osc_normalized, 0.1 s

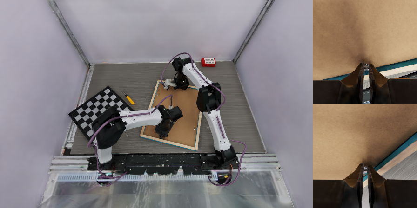R 481 -157 24, 2 1 -100, 96 27 3, 7. L 145 2 25, 6 -8 -99, -54 -84 4, 7. Camera -116 16 856, 50 2 -87, 0 -100 -2

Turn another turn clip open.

[-0.001, -0.004, 0.001, 0.000, 0.000, -0.065, 1.00, -0.001, -0.001, -0.003, 0.004, -0.003, -0.196, 1.00]
